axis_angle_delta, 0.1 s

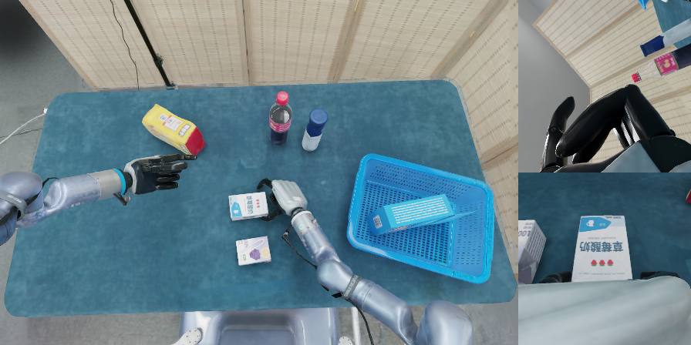R 453 -25 24, -10 82 -57, 99 12 0, 83, tips -17 79 133, -26 148 141, -30 78 91, -45 81 82, -56 79 62. L 495 145 241, 32 -92 23, 54 -1 -84, 81, tips 14 78 133, 28 146 141, 27 78 85, 41 83 72, 58 79 64. Camera 235 -29 875, 35 2 -94, 1 -100 -2

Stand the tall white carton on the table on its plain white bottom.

right position: 0.0 0.1 0.0; rotation: 0.22 0.92 0.32 0.1; gripper: 4.5; thumb: 0.2 0.7 -0.6; index: -0.1 -1.1 0.1
left position: 0.0 0.0 0.0; rotation: -0.10 0.29 0.95 0.1; gripper: 8.9; thumb: 0.0 0.0 0.0; index: 0.0 0.0 0.0
